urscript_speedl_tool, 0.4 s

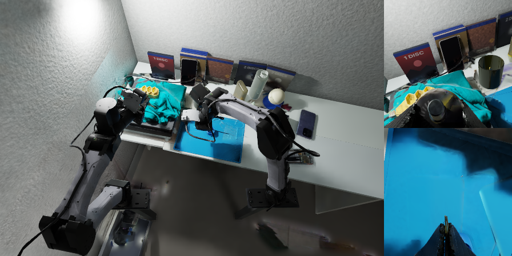R 32 863 457, -24 97 1, 0 -1 100, 5. L -178 656 469, 43 28 86, 84 22 -50, 31. Camera 946, 0 88 47, 100 0 0

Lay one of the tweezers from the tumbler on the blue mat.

speedl(in_tool([-0.023, -0.035, 0.075, 0.04, -0.20, 0.03]), a=5) # right
rq_move(252) # right
speedl(in_tool([0.000, 0.000, 0.000, 0.00, 0.00, 0.00]), a=5) # left
rq_move(179) # left
